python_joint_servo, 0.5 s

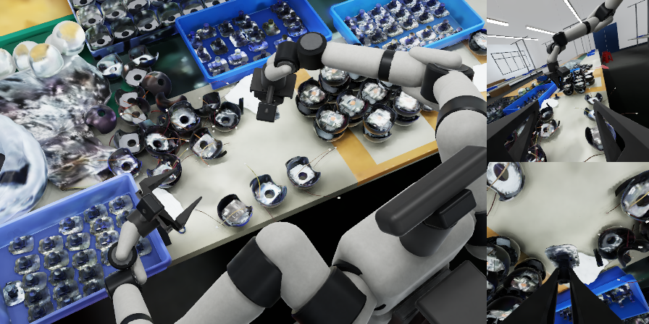R joints -47 38 -49 -85 -36 -11 -79, 522 -170 137, 5 -4 -100, 74 67 1, 15. L joints -17 56 -42 -83 61 -56 -76, 410 152 219, 8 -99 15, -95 -12 -30, 77. Camera -141 409 1282, 42 -31 -85, -59 -80 0
right.servo_j([-0.827, 0.667, -0.848, -1.488, -0.628, -0.187, -1.387])
right.gripper.move(0.015)
left.servo_j([-0.304, 0.984, -0.741, -1.440, 1.062, -0.980, -1.322])
left.gripper.move(0.077)

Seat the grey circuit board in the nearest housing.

right.servo_j([-0.831, 0.723, -0.798, -1.511, -0.281, -0.019, -1.489])
right.gripper.move(0.000)
left.servo_j([-0.313, 0.841, -0.725, -1.411, 0.766, -1.134, -1.141])
left.gripper.move(0.078)
